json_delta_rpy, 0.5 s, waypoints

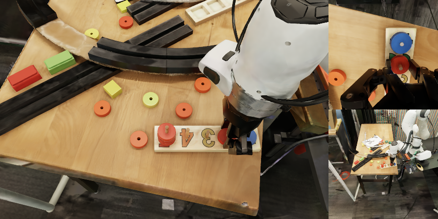R 391 181 27, 0 0 -100, -2 100 0, 35. Camera 519 388 544, 0 -46 -89, -100 -1 0

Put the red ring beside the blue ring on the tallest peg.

{"arm": {"position": {"x": -0.7, "y": -2.6, "z": 41.6}, "grip": 0.24}}
